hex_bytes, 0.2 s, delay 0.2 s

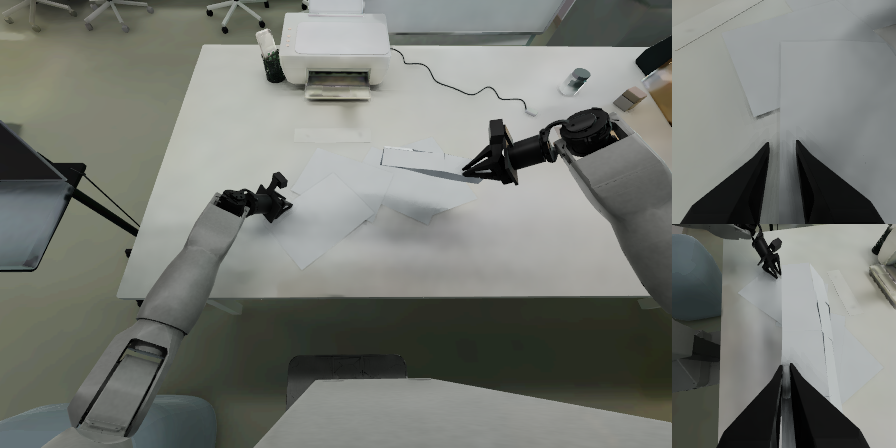R 318 520 400, -69 71 13, 19 0 98, 9. L -155 766 458, 54 71 46, 65 -1 -76, 32. Base. Head 0 63. Camera 786, 1 89 45, 100 -1 0

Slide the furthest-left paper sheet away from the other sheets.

800800800800800800FFF7F48068127F9805800A4E800800800800800
